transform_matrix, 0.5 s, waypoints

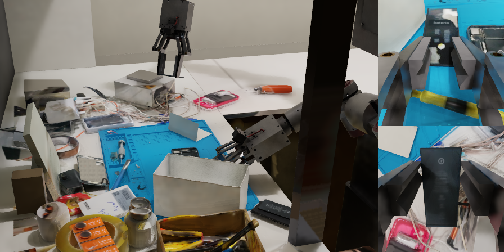R 457 -359 132, 22 26 -94, 78 -62 1, 38. L 468 44 23, 84 -10 -53, -12 -99 -1, 21. Camera 717 917 561, -22 -88 -42, -97 24 0
right matrix: 0.586 0.781 0.216 0.457 0.737 -0.624 0.259 -0.359 0.337 0.008 -0.941 0.132; gripper: 0.038
left matrix: 0.525 -0.123 0.842 0.468 -0.070 -0.992 -0.102 0.044 0.848 -0.006 -0.530 0.023; gripper: 0.021

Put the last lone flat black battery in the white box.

right matrix: 0.586 0.781 0.216 0.457 0.737 -0.624 0.258 -0.359 0.337 0.008 -0.942 0.132; gripper: 0.032
left matrix: 0.524 -0.124 0.842 0.468 -0.071 -0.992 -0.102 0.044 0.848 -0.006 -0.529 0.019; gripper: 0.020
